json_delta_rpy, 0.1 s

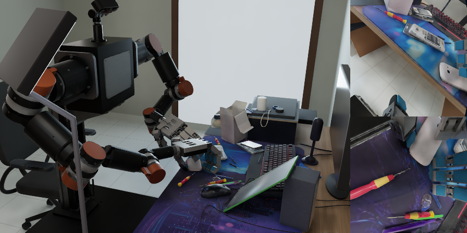R 461 -35 15, 9 0 -100, -95 -30 -8, 58, tips -99 -57 141, -112 -130 143, -85 -146 139, -59 -163 137. L 352 91 15, 33 37 -87, 94 -19 28, 142, tips -104 37 147, -157 205 126, -125 219 128, -92 231 129. Camera 847 -1352 754, -32 88 -34, 94 34 0

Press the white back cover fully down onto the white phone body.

{"right": {"grip": 0.42}, "left": {"position": {"x": -0.4, "y": -0.3, "z": 0.0}}}
